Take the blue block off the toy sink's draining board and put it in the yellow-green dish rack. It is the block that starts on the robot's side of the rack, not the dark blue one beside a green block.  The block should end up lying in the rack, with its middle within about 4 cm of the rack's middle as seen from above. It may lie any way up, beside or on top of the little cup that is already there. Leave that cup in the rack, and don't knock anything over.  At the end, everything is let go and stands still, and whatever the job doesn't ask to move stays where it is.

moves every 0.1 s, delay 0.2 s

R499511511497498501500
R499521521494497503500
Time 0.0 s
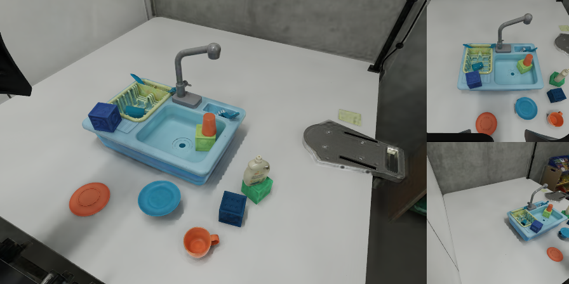C546 R430550325534566567589500455074

R498527525492496504500
R498535527490496505500
R497535529490495504500
R497534533491494504500
R497528524492495503500
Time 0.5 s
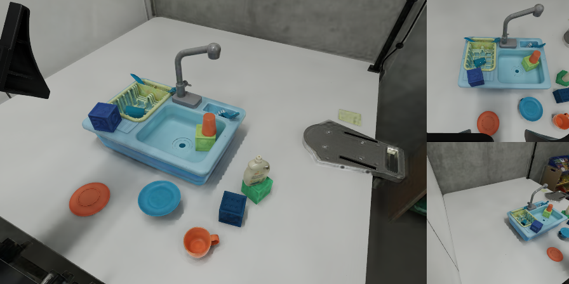C546 R430558334529572563591500459074

R496530524492495504500
R496530527492495504500
R495536532490494505500
R494533524491495504500
R493534522491495504500
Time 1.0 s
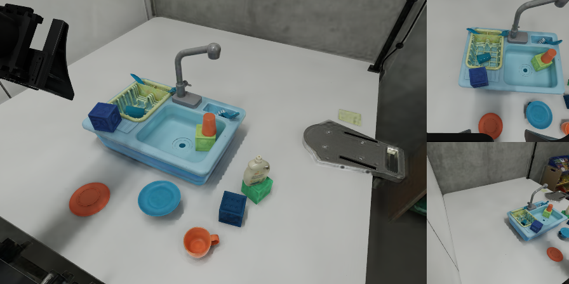C546 R431567344524578558593499463074

R493533524490494504500
R494537530489494505500
R493535521490495505500
R493537520490495505500
R493536522489494504500
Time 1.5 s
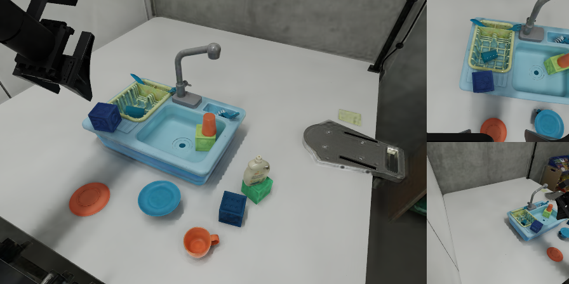C546 R430578355518584551595498469074

R494537528490494504500
R492537521490494504500
R492535515491495504500
R493529512492496504500
R494526512493496503500
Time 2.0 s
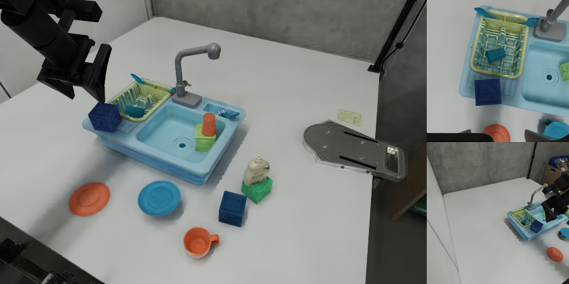C546 R430589366512590542597499475074

R493525510493496503500
R493525507493497503500
R493524505493497503500
R493524504494497503500
R493523503494498503500
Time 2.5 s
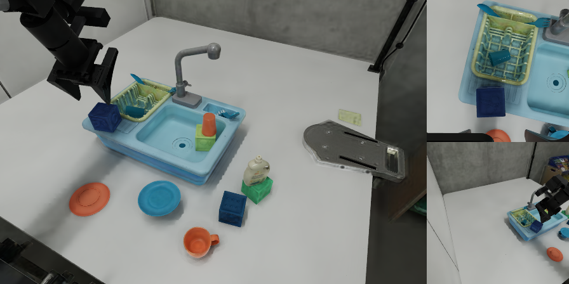C546 R430592371511591539597498477074

R493524502494498503500
R493524502494498503500
R493522500494498503500
R493520498494498503500
R493518497495498503500
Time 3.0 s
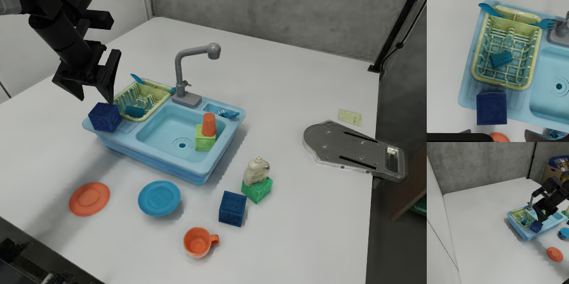C546 R430594373510592537598498479074

R493517497496498503500
R493518496495499503500
R493518496495499503500
R494516497496499502500
R495511498497499502500
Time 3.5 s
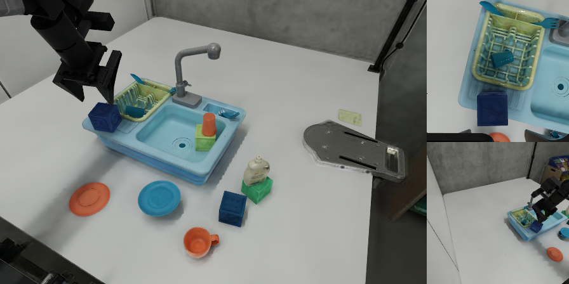C546 R429596373509593536598499479074

R498504498
hold
hold
hold
R501509505
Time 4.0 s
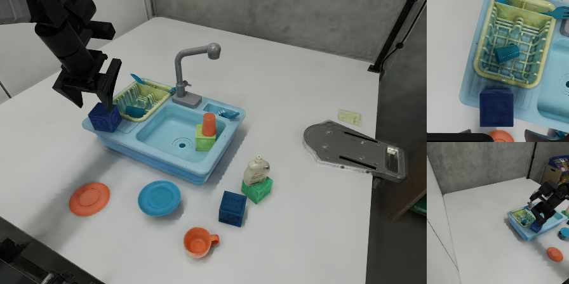C546 R428599372506594533598500480074

R502519509
R502530513498500500500
R502535515
R501529513
R500520509499499500500
R500508509
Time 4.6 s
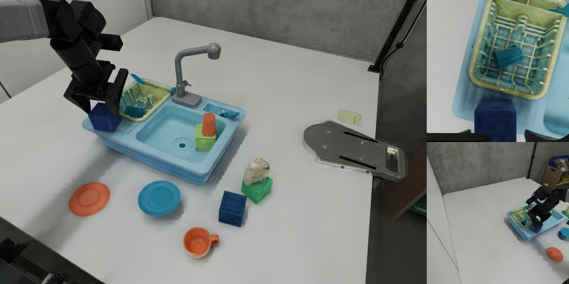C546 R428611376505595530598501481074

R500501508
R500499504
R499500502
R499501501499500499460
R499502501499500499460
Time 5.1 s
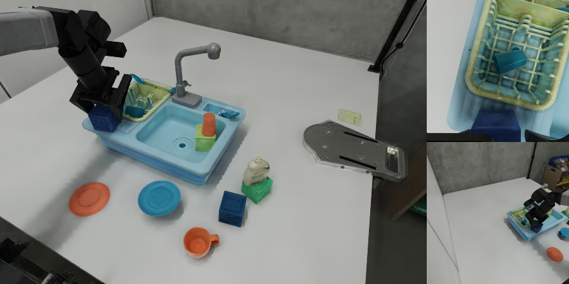C546 R429613379506595531598501481074

R499502501500500499460
R500501500500500499460
R500501499500500499460
R500501499500500499460
R499500497
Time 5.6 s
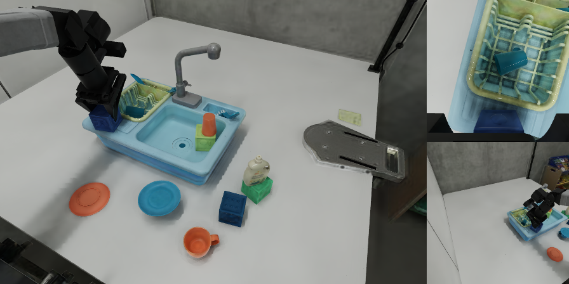C546 R428613379505595531598501481042

R498498495
R498478495
R498459495501500500490
R504449508509500498490
R511445526519501496490
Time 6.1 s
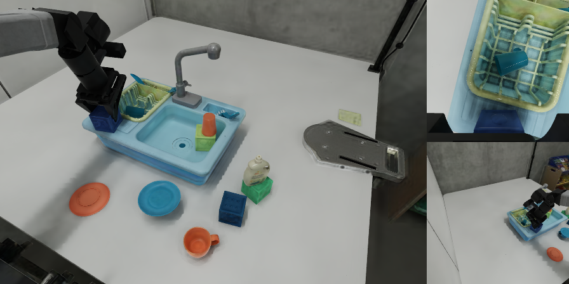C546 R427612376504596527598501481042

R511449524518501496490
R508454511512501497490
R505465503507501499490
R504475501505501499490
R503479500504500500490
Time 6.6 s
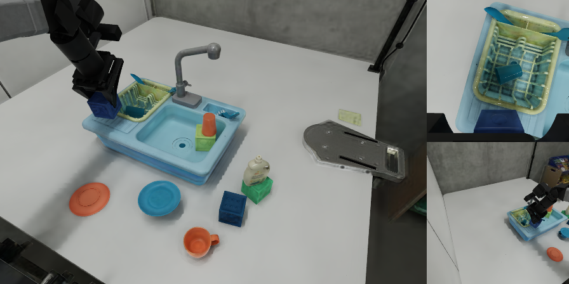C546 R429604383508592539598500482042

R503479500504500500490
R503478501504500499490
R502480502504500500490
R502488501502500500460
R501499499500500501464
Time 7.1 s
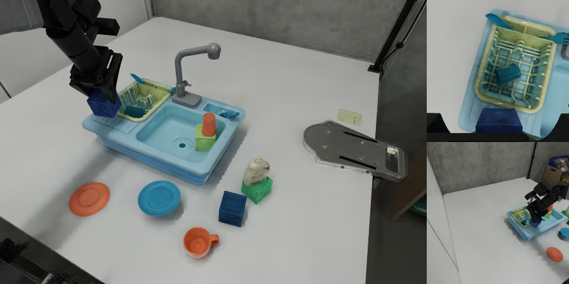C546 R429600383508591541598500482041

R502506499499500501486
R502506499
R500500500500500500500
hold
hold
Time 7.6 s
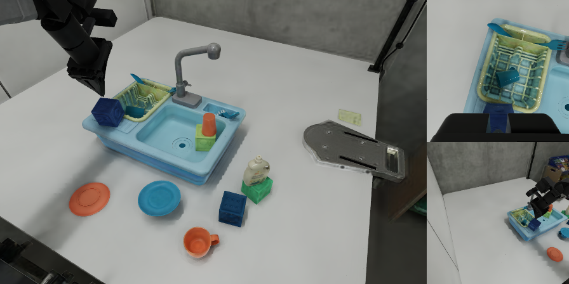C546 R429597384508590544598500482000

hold
R497499493498500500540
R496499487497500501540
R495498485496500501540
R496494487497500500540
R496492489498500500526
R497493489498500500516
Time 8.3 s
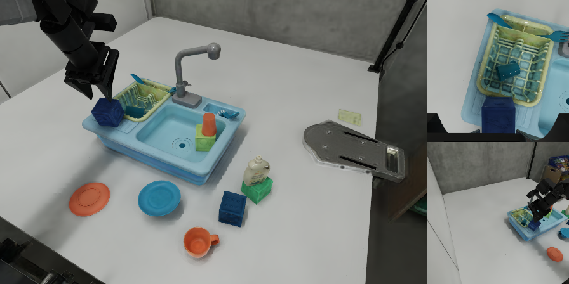C546 R428598380507591540598501482058

R496494489
R496496489498501500500
R497496489498501499500
R498495492
R498495495
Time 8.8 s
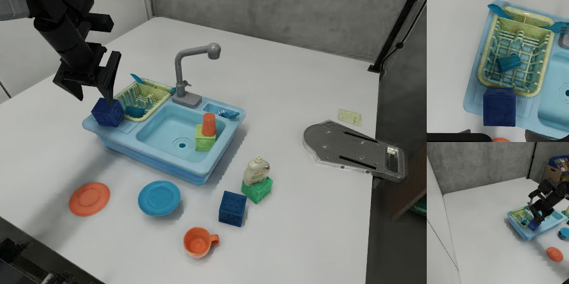C546 R427597376506593537598501482075

R499496498
R499496499
R499497499
R499497499
R499497500
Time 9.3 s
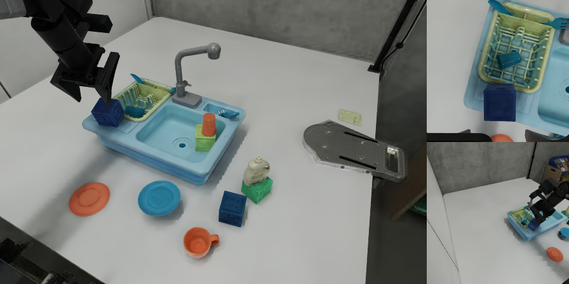C546 R427596375506593536598501482075

R501497501
R501498501
hold
hold
hold
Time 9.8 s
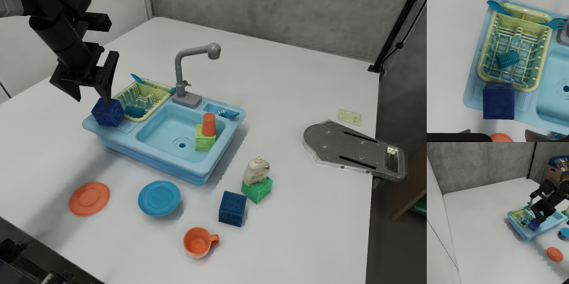C546 R427596374507593537598500481075

R501511507
R503522513
R504535518
R505548521
R503549514496499502500
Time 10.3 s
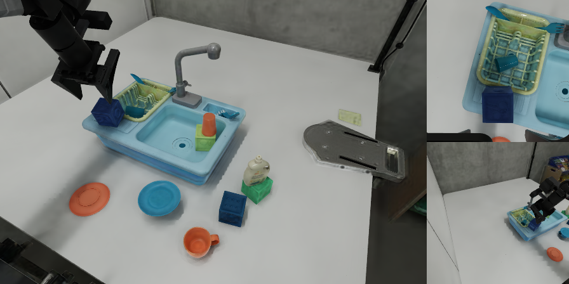C546 R428595377508591540598500480075

R501547509495499502500
R501538509496499501500
R501529511
R501527507
R500526502497499501500
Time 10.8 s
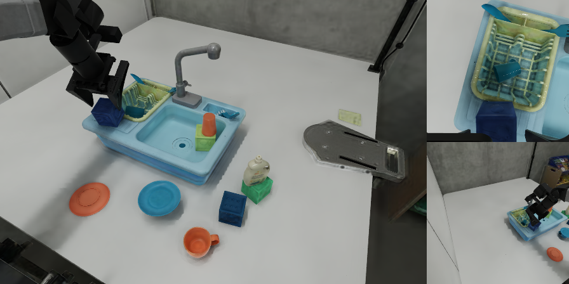C546 R430605382508592539598500480075

R499525501497499501500
R499524500497499501460
R498525498496499502460
R498525497495499502460
R498525497495499502460
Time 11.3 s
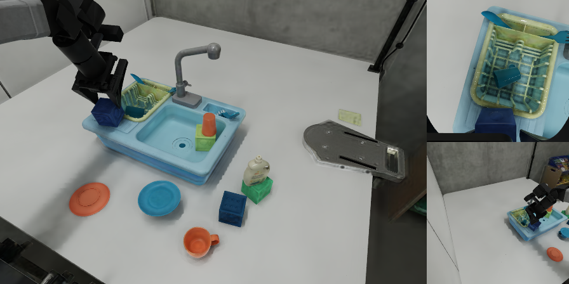C546 R430606384509591541598500480051

R498523497495499502460
R498521497496499501460
R498519495496500501490
R497517493496500501490
R497500492497500501490
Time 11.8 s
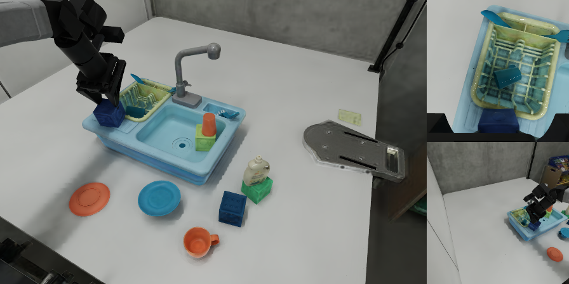C546 R430607384508591540598500480042

R496483491498500501490
R501472501504500500490
R507460513511500498490
R506462513511500498490
R503463512510499498490
R502464510509499499490
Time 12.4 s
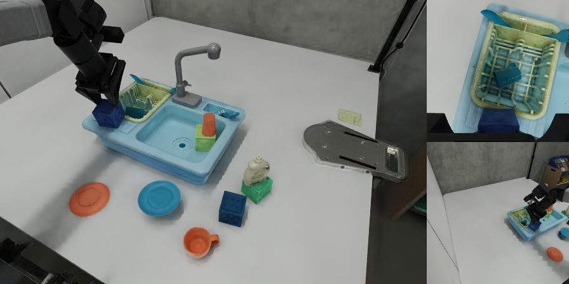C546 R430606384508591540598500480042

R502465509508499499490
R502465509508499499490
R502465509508499499490
R502469506507500499490
R501474503505500499490
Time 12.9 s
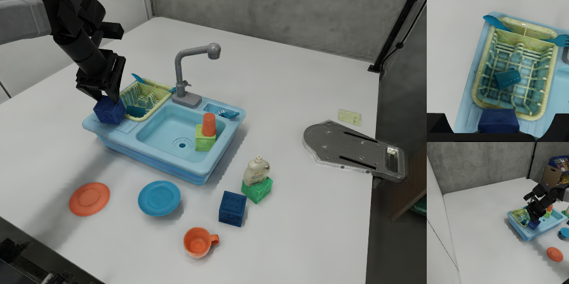C546 R430604386509590543598500481042

R502479502504500499490
R501489501
hold
R501505499
R501505499
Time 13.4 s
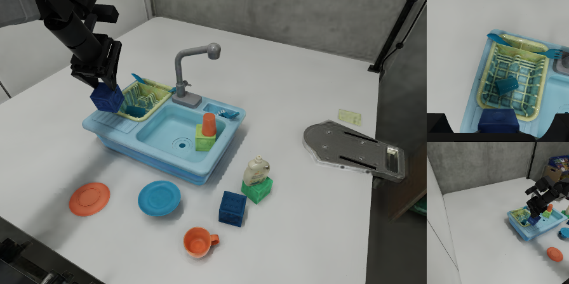C546 R431596387509587548598500481042

R501505499
R501505499
R501505499
R501505499
R501505499
R500504499
R500504499
R500504499
R500504499
R500504499
R500504499
R500504499
R500504499
R506495509505500499490
R512486519511501498490
R518488530517501497490
R521493534519501496490
R513502521512500498490
R511510517510500499490
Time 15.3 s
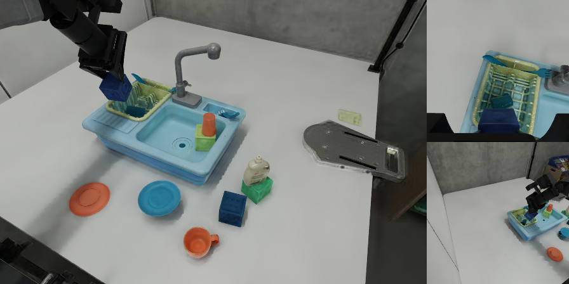C546 R436592396514578562598499480042

R513512524513500498490
R510512519510500499490
R506530510505500501490
R503547505501500501490
R501557502499499502490
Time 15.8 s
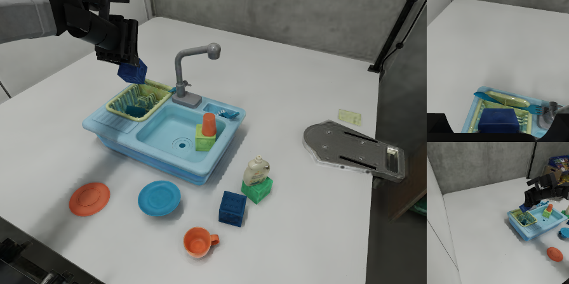C546 R443589408519560578598498478042

R499554499497499503490
R498547497496499503490
R498537496497500502490
R497530497
R497529496497500502490
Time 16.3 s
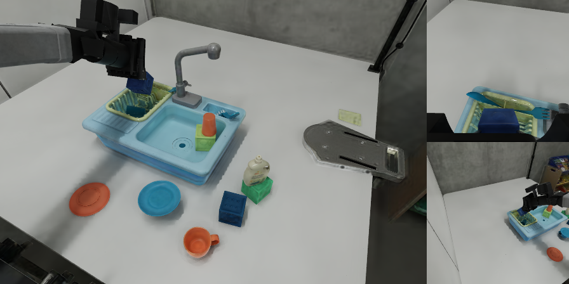C546 R445601411518557580598499478042

R496530495497500502490
R496532495496500502490
R496533494496500503490
R496532494496500502490
R496528495497500502490
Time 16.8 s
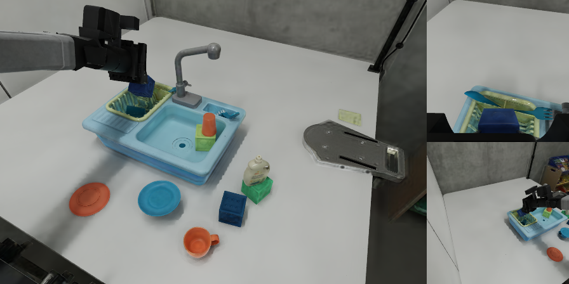C546 R445605411519556581598499478042

R496525495496500502490
R496523495496500502490
R496521495497500502490
R496520495497500502490
R496519495497500502490
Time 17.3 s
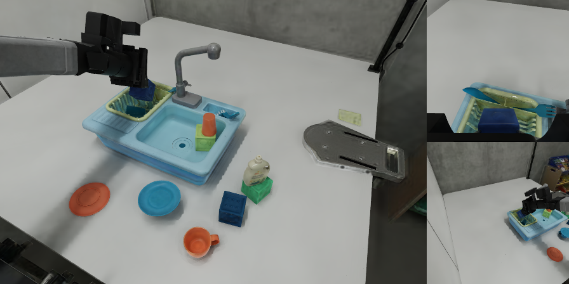C546 R445607411519556581598499478042

R496517495497500502490
R497513497
R498507499
hold
R499498501
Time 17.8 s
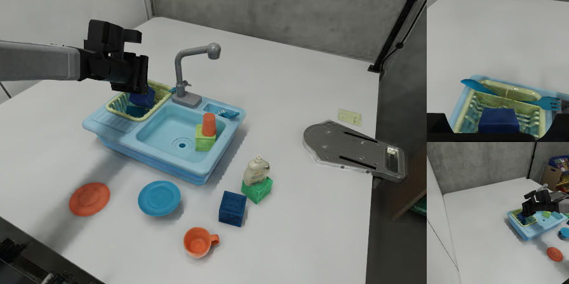C546 R444613409518559579598499478042

R499498501
R499498501
R499498500
hold
R499498500
R500497501
R500497501
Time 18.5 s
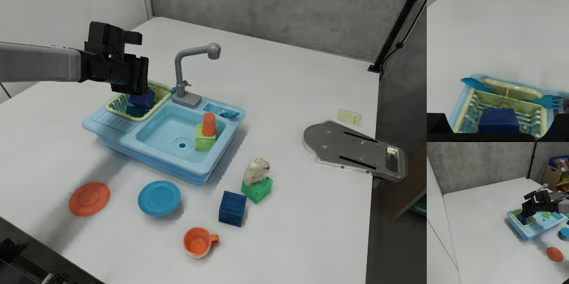C546 R444613409518559579598500478042

R500497501
R500497501500500500534
R500497501500500500534
R500497501501500500531
R500497501501500500510
R500497501
R500497501
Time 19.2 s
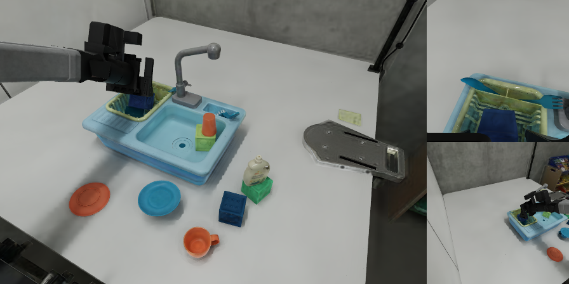C546 R444613409518559579598500478075

R500497501
R500497501
R500498501
R499483496
R498469491
R495452480498500500500
R495431474498500500500
R495421471499500499500
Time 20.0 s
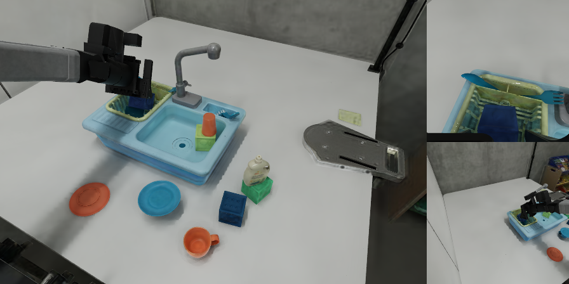C546 R443613406517562577598501478074

R496423469498500499500
R499448478
R502474488
R504494493
R504501493
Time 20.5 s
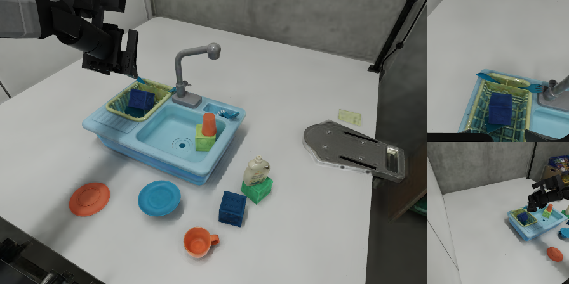C546 R440590397516566574598501478074

R504500493
R504500493
R504498494
R504495497
R502492499
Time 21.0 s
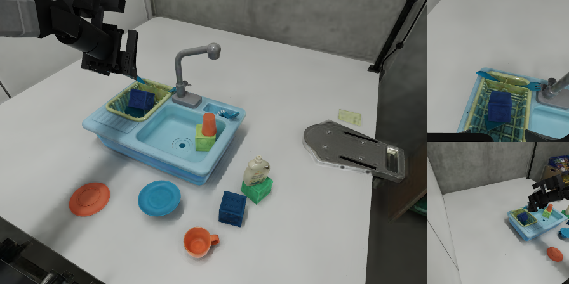C546 R440591396515567572598501478074

R501492500
R500492500
R500493501
R500496500
hold
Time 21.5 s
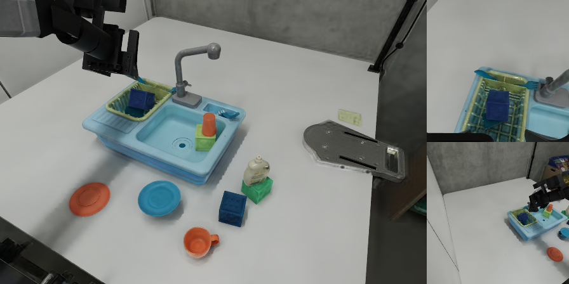C546 R441590395516567572598500478074

hold
hold
hold
hold
hold
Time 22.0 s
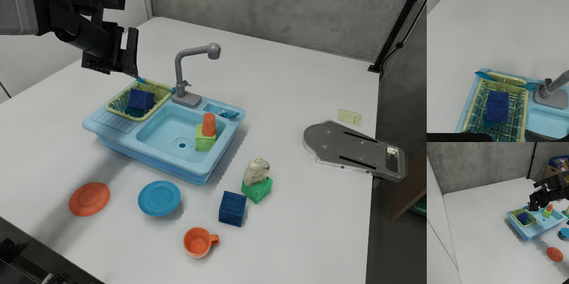C546 R441589395516567573598500478074

hold
hold
hold
hold
hold
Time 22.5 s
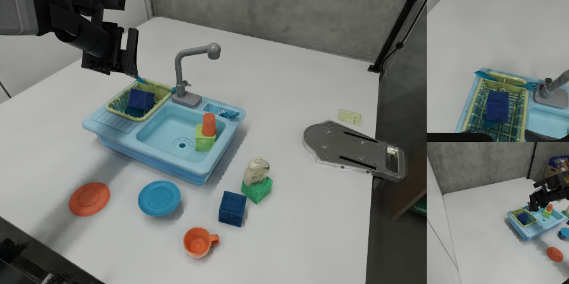C546 R441589395516567573598500478074

hold
hold
hold
hold
hold
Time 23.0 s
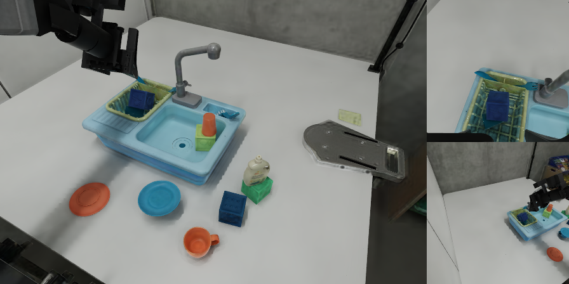C546 R441589395516567573598500478074

done
